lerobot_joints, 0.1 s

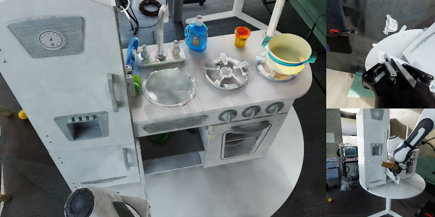R joints -44 -12 43 -148 -22 144 94, 459 -62 264, 10 -34 -93, 98 21 3, 16. Camera 151 -1 1200, 54 -25 -81, -44 -90 -1
{"j1.pos": -43.9, "j2.pos": -12.4, "j3.pos": 43.2, "j4.pos": -148.3, "j5.pos": -21.7, "j6.pos": 144.4, "j7.pos": 93.5, "grip.pos": 18}

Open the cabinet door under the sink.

{"j1.pos": -43.8, "j2.pos": -11.2, "j3.pos": 45.3, "j4.pos": -146.1, "j5.pos": -23.8, "j6.pos": 141.3, "j7.pos": 95.1, "grip.pos": 0}
